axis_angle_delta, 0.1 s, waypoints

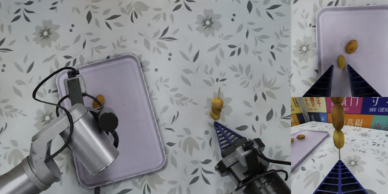R 349 -149 54, 85 49 -19, 50 -87 0, 2. L 374 153 49, 36 8 -93, 23 -97 0, 33. Camera 134 28 1151, 26 -1 -97, -3 -100 0

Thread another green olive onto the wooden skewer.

right position: 0.0 0.0 0.0; rotation: 0.94 0.10 -0.32 0.5; gripper: 0.0
left position: 0.1 -0.3 0.2; rotation: -0.81 -0.44 -0.39 0.5; gripper: 3.5
